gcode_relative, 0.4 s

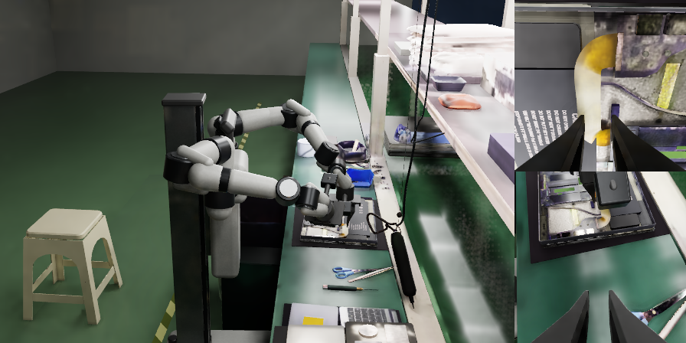R 346 -283 153, 25 73 -64, 95 -32 1, 16. L 421 -65 40, 0 0 -100, -99 14 0, 22. Base. Camera 159 -1741 832, -1 94 -34, 100 1 0

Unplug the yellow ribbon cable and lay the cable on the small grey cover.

T1 G91 G1 X0.0 Y0.0 Z0.0 A0.0 B0.0 C0.0 S16.2
T2 G91 G1 X1.5 Y-1.2 Z-5.4 A0.1 B-0.2 C-0.3 S22.8
